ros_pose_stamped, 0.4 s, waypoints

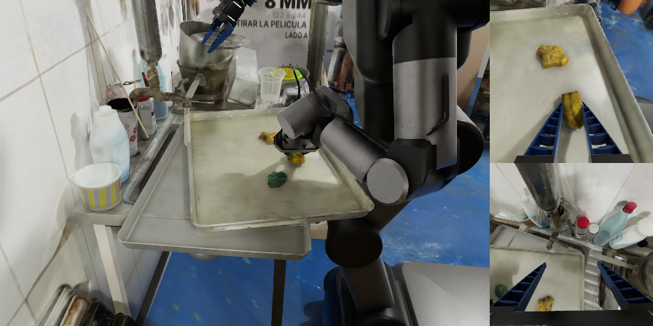R 443 -269 457, 57 24 -78, 37 -93 0, 101. L 169 -81 211, 8 -68 -73, -99 -14 1, 31. Camera 190 879 748, 11 -85 -51, -99 -12 0
right_pose: {position: {x: 0.4434, y: -0.2692, z: 0.4575}, orientation: {x: -0.927, y: -0.180, z: -0.322, w: 0.065}}
right_gripper: {position: 0.1010}
left_pose: {position: {x: 0.1688, y: -0.0808, z: 0.2114}, orientation: {x: 0.702, y: -0.609, z: 0.274, w: 0.247}}
left_gripper: {position: 0.0315}

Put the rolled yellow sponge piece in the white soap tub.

right_pose: {position: {x: 0.4434, y: -0.2692, z: 0.4574}, orientation: {x: -0.928, y: -0.179, z: -0.321, w: 0.065}}
left_pose: {position: {x: 0.2111, y: -0.0617, z: 0.2637}, orientation: {x: 0.733, y: -0.569, z: 0.291, w: 0.232}}
left_gripper: {position: 0.0170}
